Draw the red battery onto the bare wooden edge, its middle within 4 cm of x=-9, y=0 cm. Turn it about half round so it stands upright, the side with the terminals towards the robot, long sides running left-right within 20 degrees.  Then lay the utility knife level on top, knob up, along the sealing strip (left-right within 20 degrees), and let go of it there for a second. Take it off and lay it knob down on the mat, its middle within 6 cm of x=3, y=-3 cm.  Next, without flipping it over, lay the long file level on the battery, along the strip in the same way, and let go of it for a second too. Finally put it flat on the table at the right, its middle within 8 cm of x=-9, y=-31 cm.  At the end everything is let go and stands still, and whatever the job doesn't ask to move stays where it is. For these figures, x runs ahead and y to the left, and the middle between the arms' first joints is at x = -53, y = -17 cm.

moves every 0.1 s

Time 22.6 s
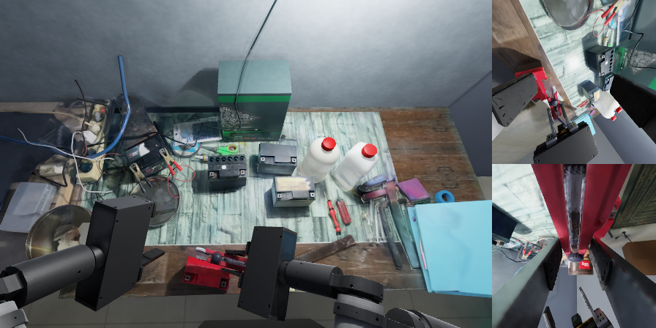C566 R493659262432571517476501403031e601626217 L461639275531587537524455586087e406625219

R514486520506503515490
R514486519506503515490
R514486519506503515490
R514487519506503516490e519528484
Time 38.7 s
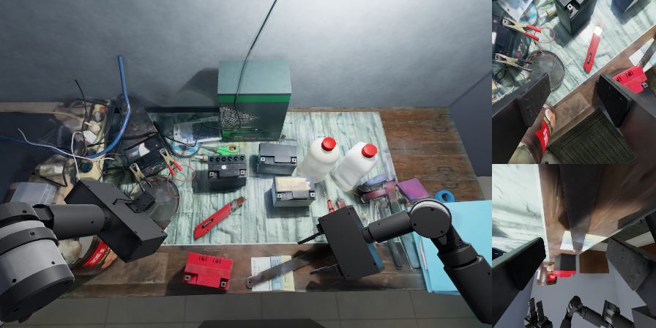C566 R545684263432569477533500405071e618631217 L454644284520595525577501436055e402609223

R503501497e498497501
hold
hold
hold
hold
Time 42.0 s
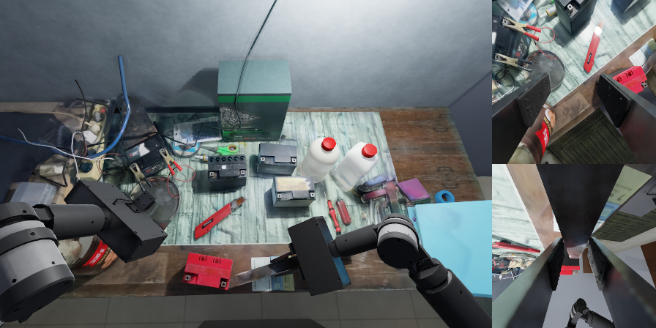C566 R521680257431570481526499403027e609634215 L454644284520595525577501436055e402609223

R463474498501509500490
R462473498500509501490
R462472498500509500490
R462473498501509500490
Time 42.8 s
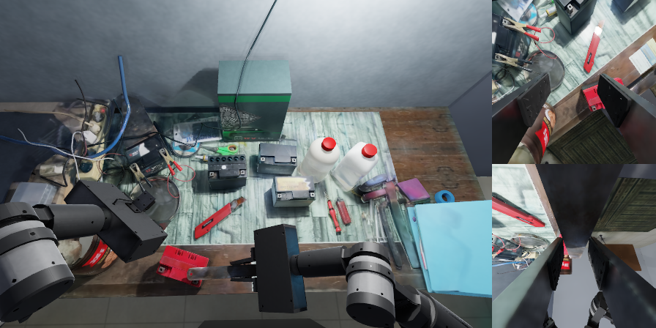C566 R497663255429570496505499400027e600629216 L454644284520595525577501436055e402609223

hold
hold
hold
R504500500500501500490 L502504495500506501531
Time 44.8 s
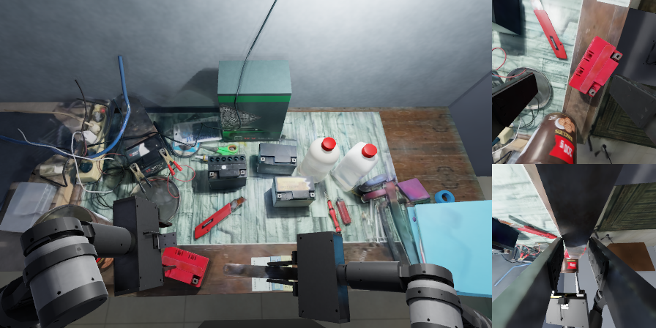C566 R518662254429570505493500400027e619639212 L460655268516598507517504401086e407616223

R513500499e504511492 L503507492499511502500
R512500499500502500490 L503507492500510503500e508508500
R512500499 L503507492499509503500e509509500
R511500500500502500490 L503507493499509502500
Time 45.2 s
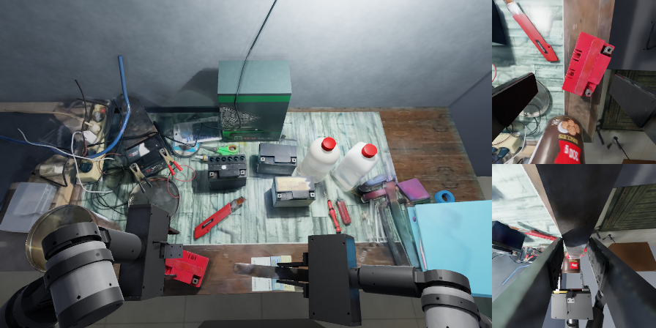C566 R524662254429570507490500400027e621642210 L461659264513599503501503400086e410618223

R509500500 L502505495500507501500
R508500500 L501505496500506501500
R508500500500502500490 L501506496499507501500
R507500499e500507495 L502506496499506501500
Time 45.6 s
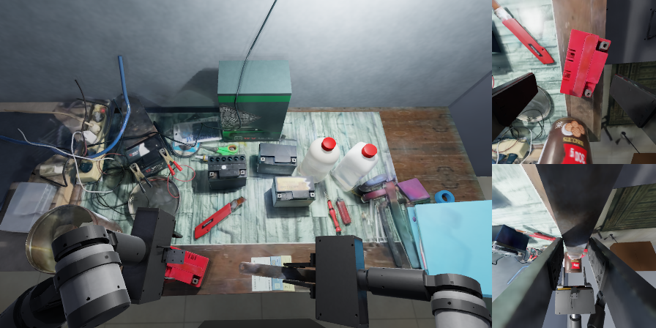C566 R527662254429570509488500401027e624643208 L462661263511599502490503401086e410619223

R506500499e499506496 L502505496500505501500
R505500500 L501505497500505501500
R505500500500501500490 L501505498500504501500e506506499
R504500499 L501503498500503501500e506506499
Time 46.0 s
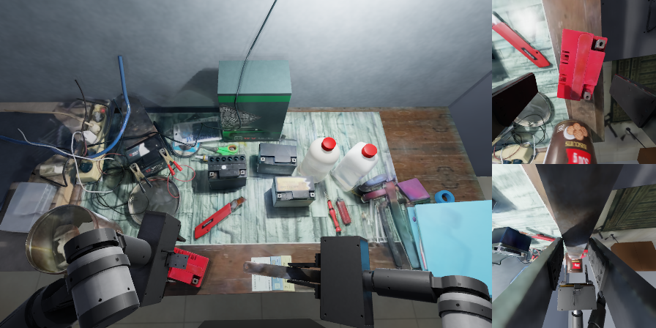C566 R529662254429570509487500401027e624645207 L462663261510600500483502401086e411620223

R503500499 L501503498499502501500
R504500500 L500503498500503501500
R504500500 L500503498500503500500
R503500500500501500490 L500503499500502500500
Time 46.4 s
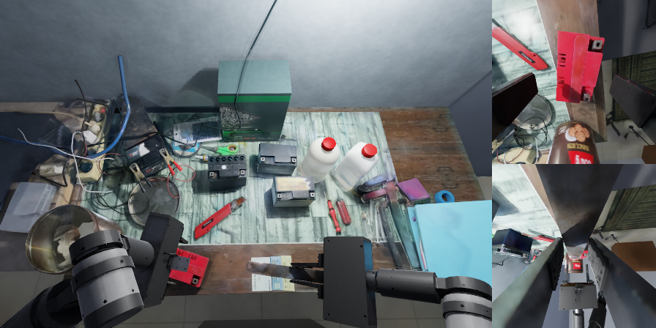C566 R531662254429570510486500401027e625645207 L463664260509600500479502402086e412621222

R502500500 L501503499500502501500
R503500500 L501503499500502501500
R503500500 L500502499500502500500
R502500500e497503498 L500502499500502500500
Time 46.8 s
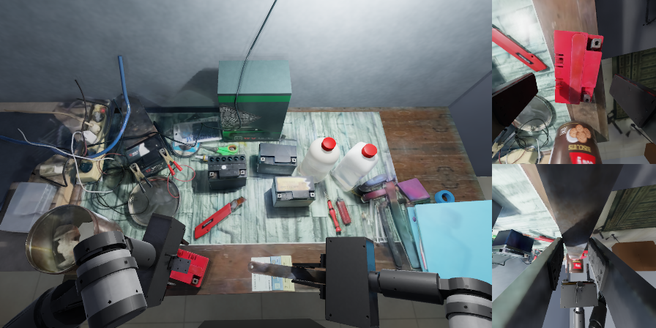C566 R532662254429570510486500401027e626646206 L463665260508600499476501403086e412621222

R502500500e497504498 L500502499500502501500
R502499499500501500490 L501502499499502501500
R502499499 L501502499
R502500500 L500502499500502500500
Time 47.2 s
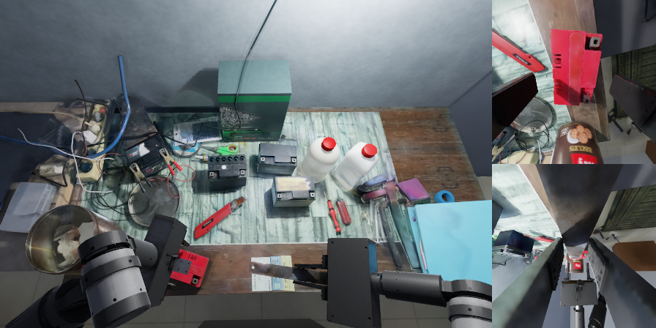C566 R533662253429570510485500401027e626647205 L463666259507600498474500404086e413622222

R502500500 L500502499
R502500500 L500502499500502500500e504505499
R502500500 L501502498e504505499
R502500500 L501502498500501501500
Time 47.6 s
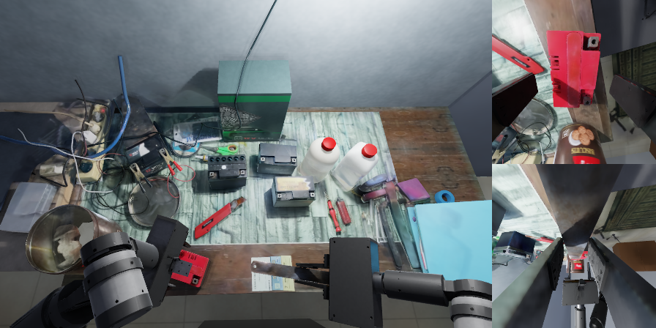C566 R534662254429570511485500401027e626647205 L463667259507600498471500404086e413623222

hold
hold
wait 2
L500506501
L500512501
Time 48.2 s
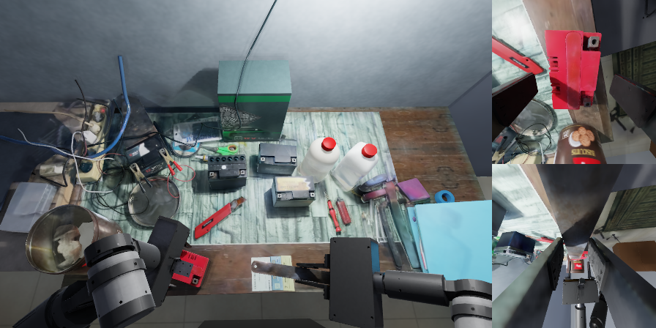C566 R534662254429570511485500401027e626647205 L464669259507600498470500405086e414624222

L500514500
L500514500
L500513500
L501513500
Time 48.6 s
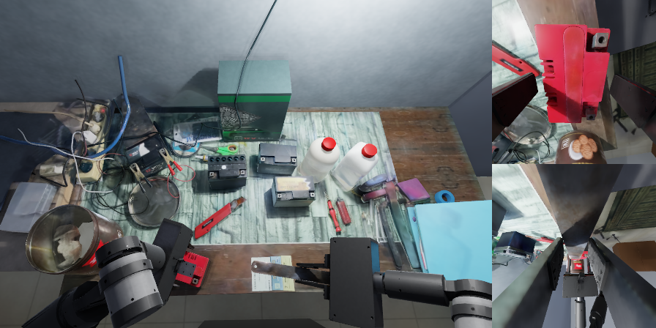C566 R534662254429570511485500401027e626647205 L464674259507600498470501405086e413627221

L501512500
L500507499
L500507499
L500509500
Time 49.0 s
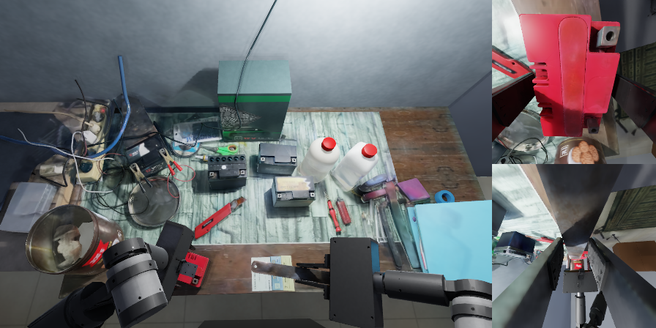C566 R534662254429570511485500401027e626647205 L464678259507600498470500405086e413629220

L500506500
L500501500500501500460
L500500500500501500460
L500500500500500500460
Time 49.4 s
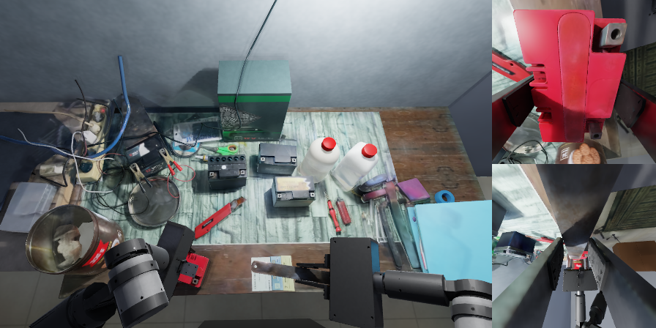C566 R534662254429570511485500401027e626647205 L464679259507600498470501405070e413629219

L500500500500500500460
L500500500500500500460
L500497500
L500494500
L502492500
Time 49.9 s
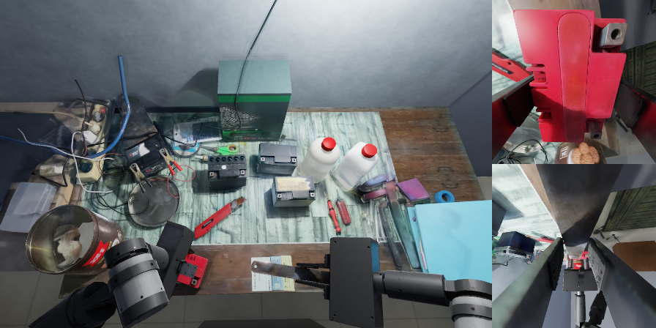C566 R534662254429570511485500401027e626647205 L464679258506600497469499405071e413629220

L504489500
L510486500500497500490
L516485499500496499490
L510491499
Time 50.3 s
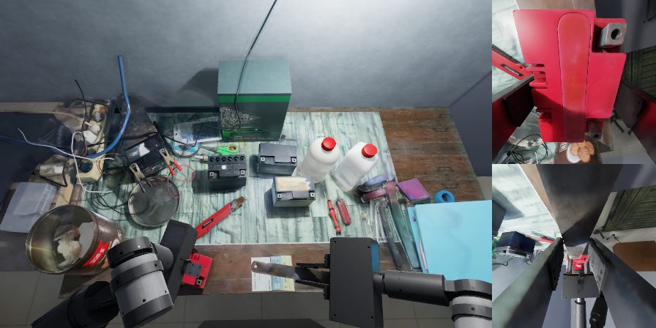C566 R534662254429570511485500401027e626647205 L468674258507600497473499404071e416626221

L503498500
hold
hold
hold
L506499500501499500490
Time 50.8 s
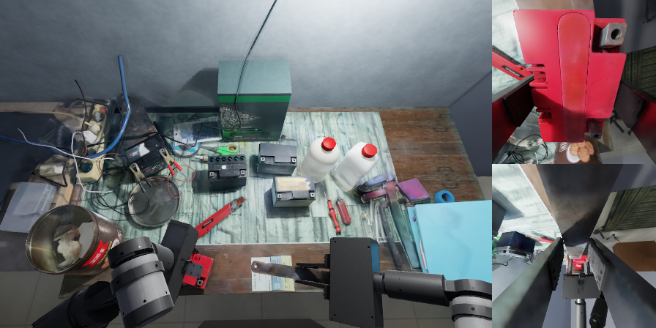C566 R534662254429570511485500401027e626647205 L468673258506600498473499404071e417626221

L512500499501498500490
L514501498
L512501498500498500490
L512501498
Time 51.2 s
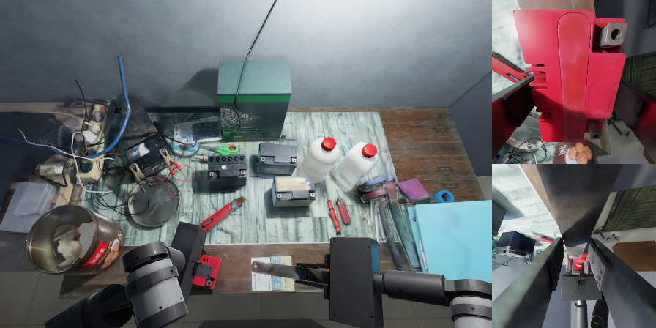C566 R534662254429570511485500401027e626647205 L474674257506600498476500403071e421626222

L514501499500498500490
L514501499
L513501498500499500490
L513503498500498500490
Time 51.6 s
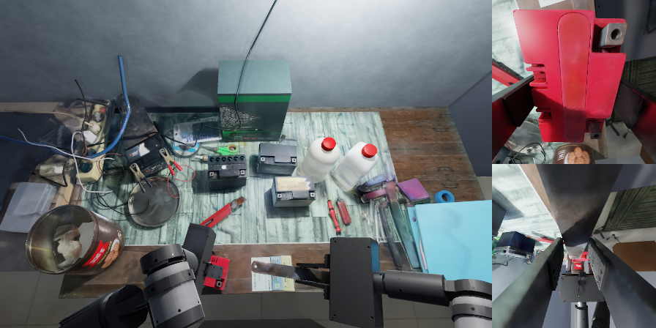C566 R534662254429570511485500401027e626647205 L479675256506600498478500402071e425626222

L513504499
L513504498500498500490
L509502499
L505506500
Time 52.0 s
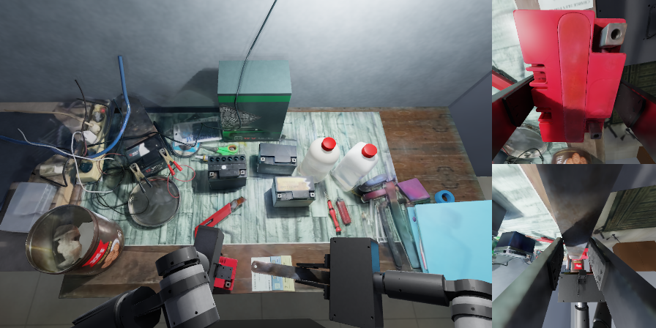C566 R534662254429570511485500401027e626647205 L484676256506600499481500402071e429626222

L503511500
L502510499
L501507500
L500503500500500500516
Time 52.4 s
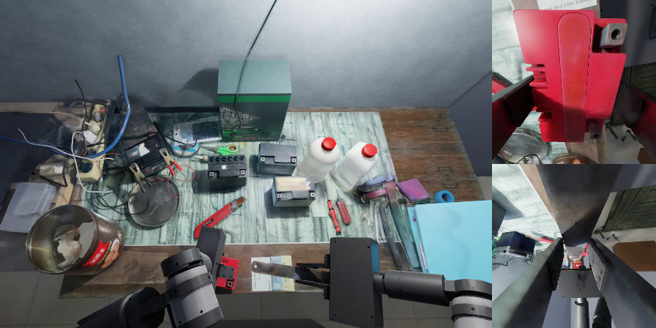C566 R534662254429570511485500401027e626647205 L485679256507600499481500402074e429628221

L500501500500500500516
L500501500500500500508
hold
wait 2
L500493500
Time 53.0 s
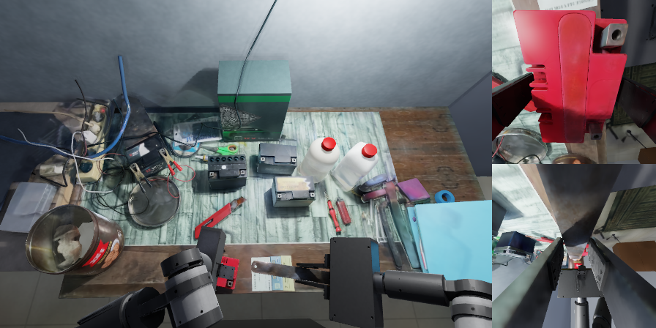C566 R534662254429570511485500401027e626647205 L485679256507600499481501402086e429627221

L499485500
L497476502
L496470502
L485466509500496498500
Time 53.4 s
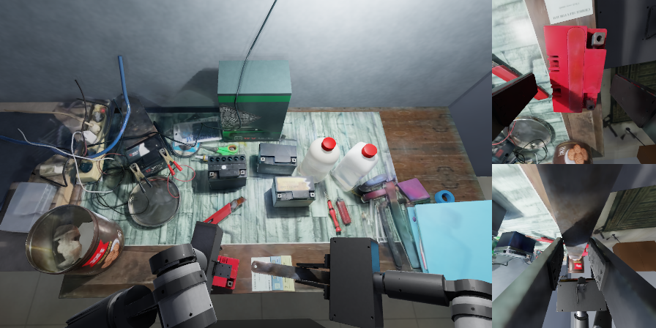C566 R534662254429570511485500401027e626647205 L483668257508600499482501402086e428622223

L474464516500492497500
L469465518500491497500
L469465519500491497500
L468466519500491497500
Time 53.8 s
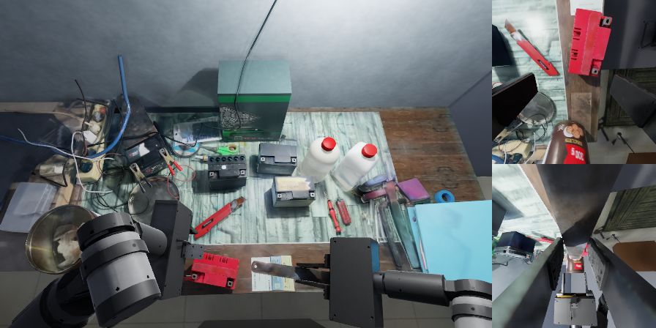C566 R534662254429570511485500401027e626647205 L470653265513599501495501400086e421613225

L468466519500491496500
L468466519500491496500
L469465519500491497500
L483480511500495498500e499487501
